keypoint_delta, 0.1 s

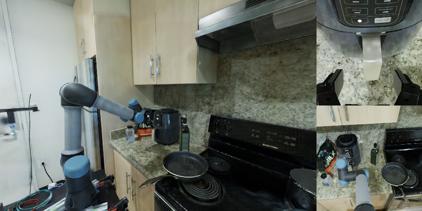R -82 365 1126, 44 82 37, 65 0 -76, 59. Camera 568, 0 15 99, 100 1 0

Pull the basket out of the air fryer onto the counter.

R515530513499500500499500500
